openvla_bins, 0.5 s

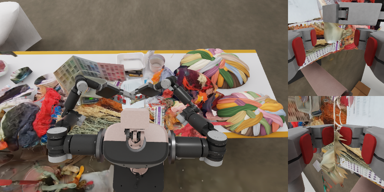R -103 20 1415, -71 31 63, 70 33 63, 7. L -115 32 1340, 70 34 63, 71 -31 -63, 91. Camera 1473, 1 -46 -89

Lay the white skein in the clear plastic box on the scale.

128 128 128 128 128 128 17 141 133 138 128 128 128 222
